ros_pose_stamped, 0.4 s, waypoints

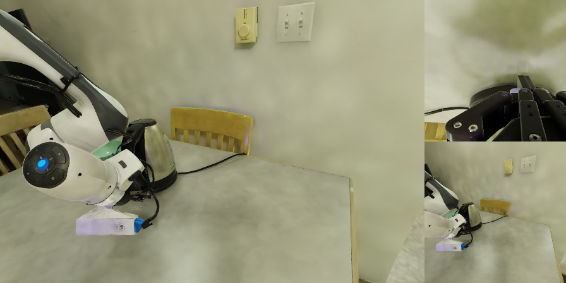R 583 -17 25, 58 27 -77, -42 91 1, 1. Camera 278 -465 443, 77 46 -45, 48 -87 -7
pose: {position: {x: 0.5829, y: -0.0172, z: 0.0252}, orientation: {x: -0.201, y: 0.919, z: 0.076, w: 0.330}}
gripper: {position: 0.0010}

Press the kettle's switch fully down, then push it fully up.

pose: {position: {x: 0.5825, y: -0.0173, z: 0.0373}, orientation: {x: -0.200, y: 0.919, z: 0.075, w: 0.332}}
gripper: {position: 0.0004}
